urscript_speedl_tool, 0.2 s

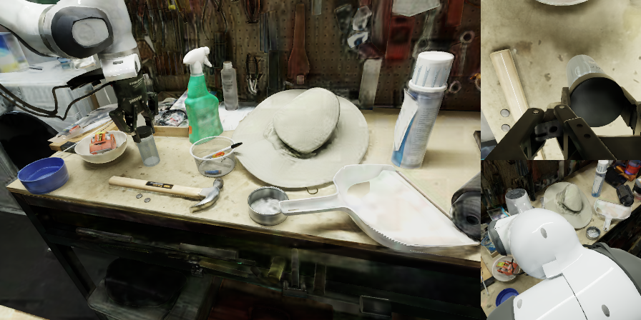R -283 348 664, 1 100 0, 49 0 87, 50. Camera 441, -4 56 83, 100 8 0

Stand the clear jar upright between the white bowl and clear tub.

speedl(in_tool([-0.002, 0.001, -0.002, 0.00, 0.00, 0.00]), a=5)
rq_move(228)
